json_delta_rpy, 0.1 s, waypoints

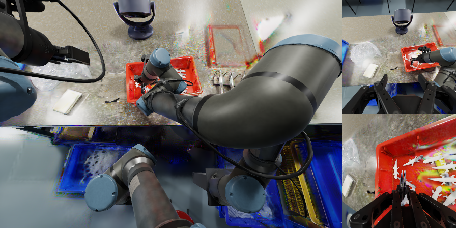R 540 175 74, 23 40 -89, 10 -92 -39, 22. L 381 306 428, 50 -1 -86, -3 -100 -1, 88. Camera 80 6 753, 37 1 -93, 1 -100 0

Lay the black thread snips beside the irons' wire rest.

{"right": {"position": {"x": 3.2, "y": -0.3, "z": -0.4}, "rotation": {"roll": 2.7, "pitch": -14.3, "yaw": 1.0}, "grip": 0.00}}
